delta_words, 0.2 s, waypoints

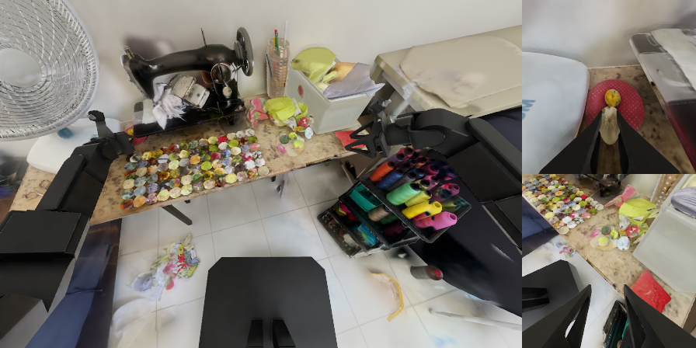R 264 400 339, -64 69 35, 48 0 87, 48. L -480 480 424, -16 55 82, 98 -2 20, 19. Base. Camera 500, 0 87 50, 100 0 0

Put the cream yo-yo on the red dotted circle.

R left 1 tipaway 0 open 1 L cw 1 close 12 B500500501
